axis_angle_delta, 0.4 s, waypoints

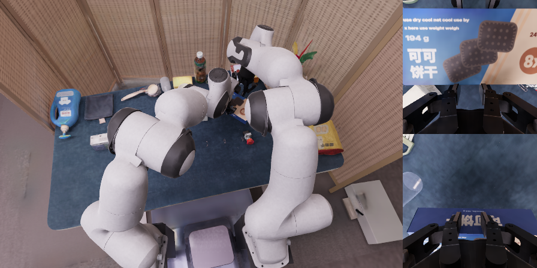R 624 -242 139, -20 23 -95, -69 -72 -3, 30. L 541 -154 117, 16 -16 -97, -69 -73 0, 30. Camera -83 4 1101, 46 -3 -89, -10 -99 -2

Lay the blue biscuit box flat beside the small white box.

right position: -2.2 7.6 -0.2; rotation: -0.04 0.24 0.97 9.2; gripper: 3.0
left position: -3.0 5.9 2.4; rotation: -0.09 -0.18 0.98 8.6; gripper: 3.0
